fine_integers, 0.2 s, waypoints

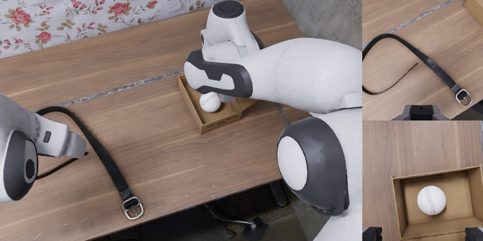R 579 -303 197, -1 0 -100, 100 -8 -1, 76. L 464 159 321, 18 -11 -98, -50 -86 0, 0. Camera 85 -28 1042, 43 -14 -89, -32 -95 0
57871,-30310,19747,-23063,-21277,83,7621,46412,15942,32080,29608,-8017,3073,0

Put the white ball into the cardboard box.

done
